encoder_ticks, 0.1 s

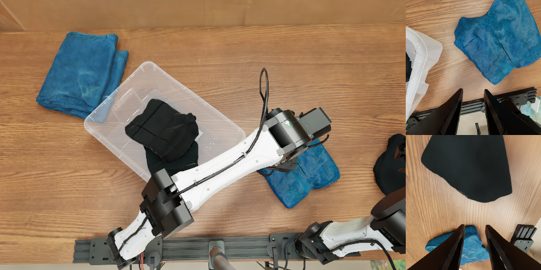R joints -50 100 84 -75 0 36, 201 -494 136, -1 2 -100, -100 -7 1, 31. L joints -62 124 125 -84 0 -49, 210 -140 167, 5 -9 -99, -22 -97 8, 33. Camera 30 35 898, 33 -1 -94, -3 -100 0
1482,3187,3000,1192,2045,2460,31,1346,3462,3470,1089,2047,1485,33

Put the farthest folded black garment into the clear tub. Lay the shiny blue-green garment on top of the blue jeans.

1451,3217,3033,1190,2045,2472,32,1326,3508,3490,1094,2051,1471,33
